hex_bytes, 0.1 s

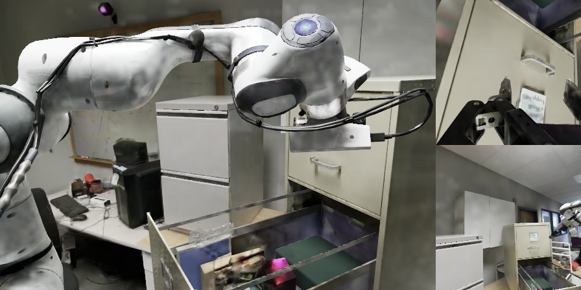R 262 157 655, 40 62 67, -89 12 43, 65. Camera 795, -1 23 97, 100 3 0

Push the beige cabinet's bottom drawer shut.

84A8437CB7E080B80542B
